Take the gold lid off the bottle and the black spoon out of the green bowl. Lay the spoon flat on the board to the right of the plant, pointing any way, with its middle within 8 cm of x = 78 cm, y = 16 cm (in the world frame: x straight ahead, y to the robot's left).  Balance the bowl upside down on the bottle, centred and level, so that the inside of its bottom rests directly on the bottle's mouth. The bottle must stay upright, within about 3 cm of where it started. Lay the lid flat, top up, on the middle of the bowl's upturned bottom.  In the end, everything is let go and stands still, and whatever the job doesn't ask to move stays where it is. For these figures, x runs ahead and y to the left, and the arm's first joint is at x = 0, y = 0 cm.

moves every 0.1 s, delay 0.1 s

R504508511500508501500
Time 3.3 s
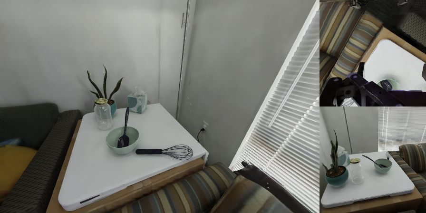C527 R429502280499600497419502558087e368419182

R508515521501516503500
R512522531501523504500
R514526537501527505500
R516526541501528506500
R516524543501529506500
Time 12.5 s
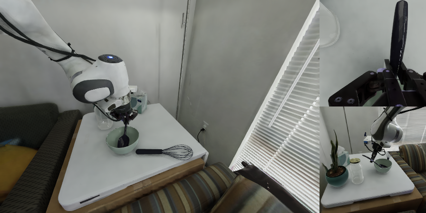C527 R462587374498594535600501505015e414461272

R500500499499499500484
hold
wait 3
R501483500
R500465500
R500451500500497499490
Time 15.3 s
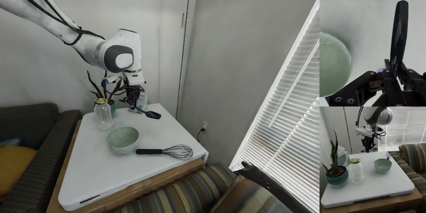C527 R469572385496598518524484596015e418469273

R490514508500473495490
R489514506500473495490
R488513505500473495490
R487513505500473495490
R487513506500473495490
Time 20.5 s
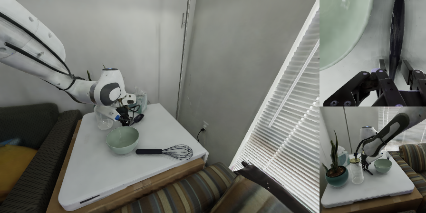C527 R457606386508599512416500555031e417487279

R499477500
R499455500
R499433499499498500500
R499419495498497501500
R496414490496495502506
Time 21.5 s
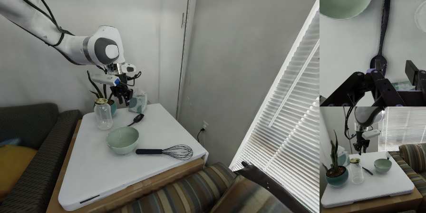C527 R452561390505600507410501543056e413467275

R442465495495492503531
R444478496495493503522
R452487495496495502513
R464493494497497502500
R474500493497498502505
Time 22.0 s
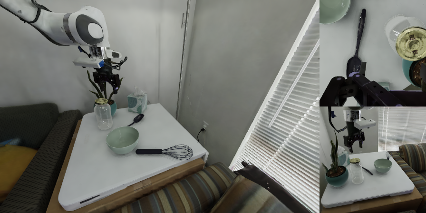C527 R434554392502600503406501535082e408462275

R481504493498498502505
R485507493
R487509494498499501500
R488510495
R489509496499499501500
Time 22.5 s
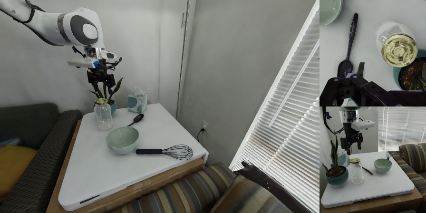C527 R429556391501600501405501532087e406462275

R490509497499499501500
R491508497
R491508497499499501500
R493505498
R495503498
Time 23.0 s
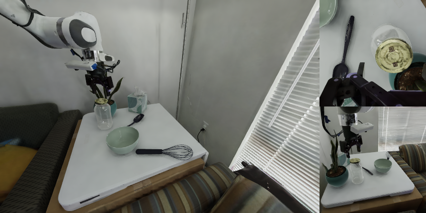C527 R426558391501600500405501531087e405463276

R497501498
R498501498
R498500498
R498500498
R498500498
R498500498
R498501498
R499500498
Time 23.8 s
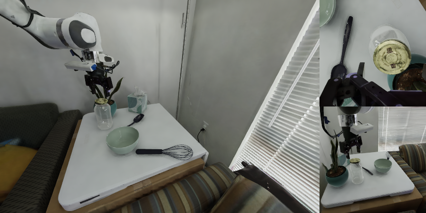C527 R425559391500600499405500531087e405463276

hold
hold
hold
hold
hold
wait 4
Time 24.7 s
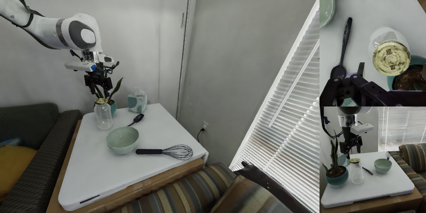C527 R425559391500600499405500531087e405463276

hold
hold
hold
hold
R499507500
R499512500
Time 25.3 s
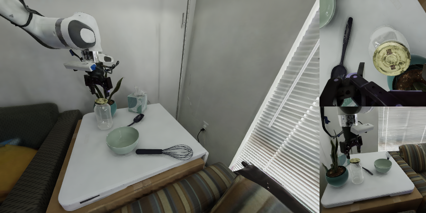C527 R425559390500600499405500531087e405463276

R499516500
R499517500
R499514502
R499513503
R499513504
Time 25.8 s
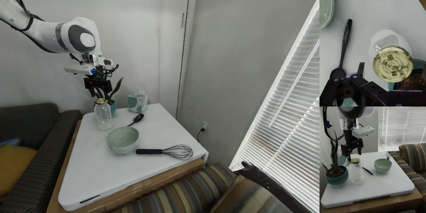C527 R425563389500600499405500531087e405463276

R499514505
R500516505
R500514505
R500511505
R500508506
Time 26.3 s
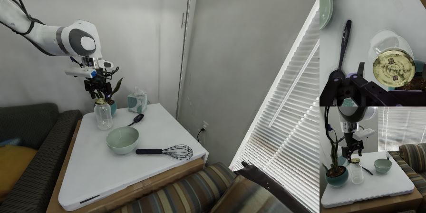C527 R425565389500600499405500531087e405463276

R500506506
R500506506
R500506506
R500505506
R500504506
R500502506
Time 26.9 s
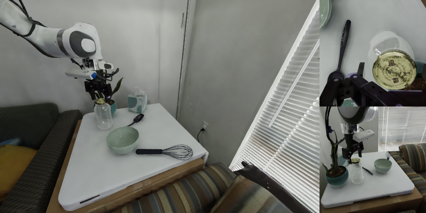C527 R425567389500600499405500531087e405465277

R500500505
R500499503
hold
hold
R500499498
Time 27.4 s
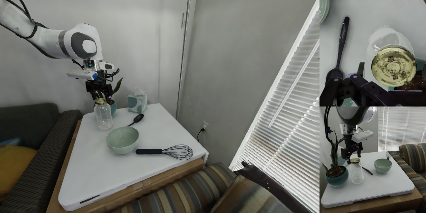C527 R425567391500600500405500531087e405466277

R500500497
R500500497
R500500497
R500500498
hold
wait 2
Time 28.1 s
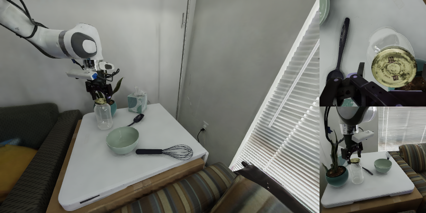C527 R425567390500600499405500531087e405466277

hold
R500499499500499500460
R501499499500499500460
R501499499500499500460
R501499499500500500460
R501500499500500500460
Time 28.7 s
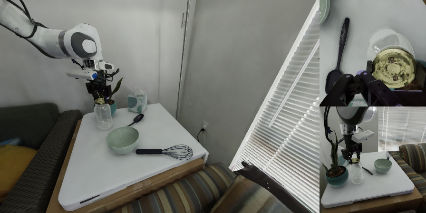C527 R425567390500600499405500531066e405466277

R501500499500500500460
R500500499500500500460
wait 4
R501483497
R501467495
R502461482
R502460468500502500490
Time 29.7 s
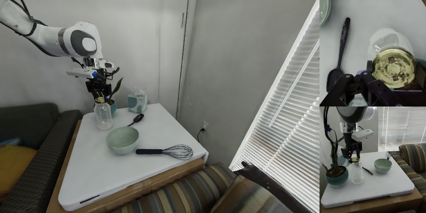C527 R425562391500600500405500531066e406462275

R501465456
R500480445499503501490
R499491441500504501490
R498501438501504501490
R495503452501504501490
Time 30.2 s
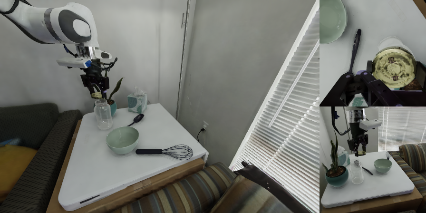C527 R428555375501600498406502533066e406448267

R495510455501504502490
R495515458502505502490
R496522457502505502490
R497517466502504501490
R498520468502505501490
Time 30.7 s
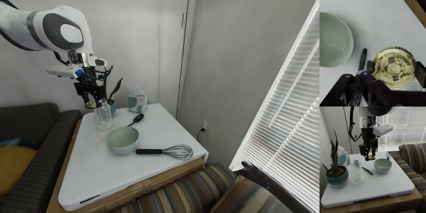C527 R428563362500600497406501535066e406441261

R499523470503505501490
R501528469503505500490
R501521475503505500490
R502523475502505500490
R503525476502505500490
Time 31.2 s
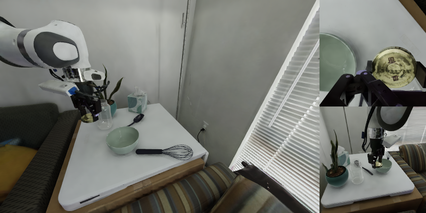C527 R427573353500600498408501538066e407440260

R504531474502505500490
R504524480502504500490
R504529483503504500490
R504533485503505499490
R504540484502505499490
